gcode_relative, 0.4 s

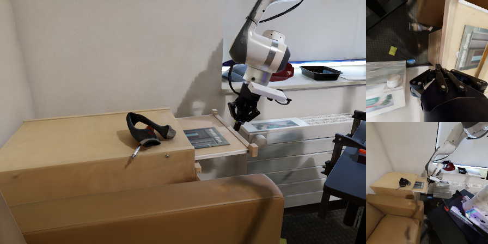R 540 39 -38, 20 26 -94, 55 77 33, 4. Camera 83 883 341, 61 -71 -35, -76 -64 -1

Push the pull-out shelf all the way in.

G91 G1 X45.0 Y61.9 Z-2.4 A0.0 B0.0 C0.0 S4.8
